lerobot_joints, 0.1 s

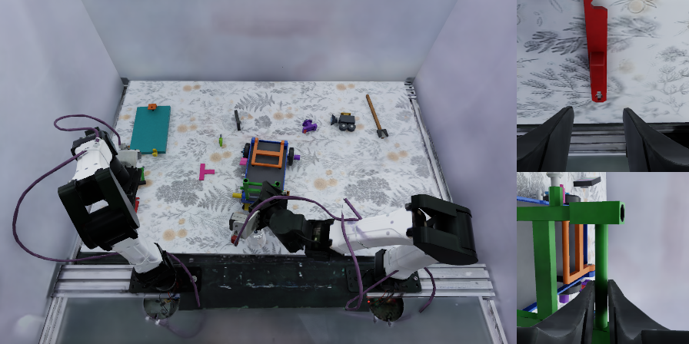R joints 79 83 36 30 43 -66, 206 26 167, 80 55 -23, 29 -3 96, 9. L joints 27 92 64 -62 0 31, 207 434 68, 0 0 -100, -6 -100 0, 35. Camera -194 36 937, 50 1 -86, 0 -100 -1
{"right_j1.pos": 79.4, "right_j2.pos": 83.0, "right_j3.pos": 35.8, "right_j4.pos": 29.8, "right_j5.pos": 43.0, "right_j6.pos": -66.4, "right_grip.pos": 9, "left_j1.pos": 27.4, "left_j2.pos": 92.4, "left_j3.pos": 64.1, "left_j4.pos": -62.3, "left_j5.pos": -0.2, "left_j6.pos": 31.2, "left_grip.pos": 38}

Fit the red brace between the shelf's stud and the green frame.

{"right_j1.pos": 79.4, "right_j2.pos": 83.0, "right_j3.pos": 35.8, "right_j4.pos": 29.8, "right_j5.pos": 43.0, "right_j6.pos": -66.4, "right_grip.pos": 0, "left_j1.pos": 27.3, "left_j2.pos": 93.3, "left_j3.pos": 60.8, "left_j4.pos": -58.1, "left_j5.pos": -0.7, "left_j6.pos": 30.7, "left_grip.pos": 39}
